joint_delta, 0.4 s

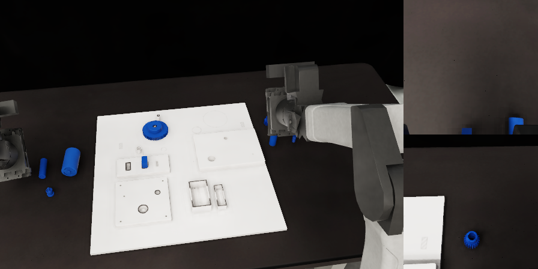R joints -2 108 68 4 1 0, 497 -272 64, 80 -5 -60, -5 -100 2, 28. L joints 7 115 74 -6 0 0, 484 309 21, 67 8 -74, 12 -99 -1, 26. Camera -121 10 706, 69 -12 -71, -16 -99 0

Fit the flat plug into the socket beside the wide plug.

R490526495548482501501 L501517523527499495501
